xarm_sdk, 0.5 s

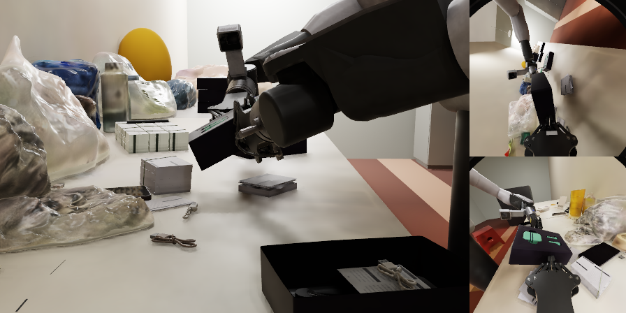R 347 -215 116, 27 94 -22, 94 -30 -14, 0. L 348 -78 115, 8 -96 -28, -34 24 -91, 0. Camera 497 713 228, -17 -97 -18, -99 17 0
right.set_servo_cartesian([346.5, -215.3, 115.8, -147.5, -74.8, 40.7])
right.set_gripper_position(0)
left.set_servo_cartesian([348.1, -78.3, 114.5, -107.0, -18.0, -170.0])
left.set_gripper_position(0)

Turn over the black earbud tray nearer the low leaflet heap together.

right.set_servo_cartesian([371.4, -137.5, 142.0, -112.6, -59.0, 4.2])
left.set_servo_cartesian([377.4, -13.3, 144.8, -107.9, -38.4, -164.4])
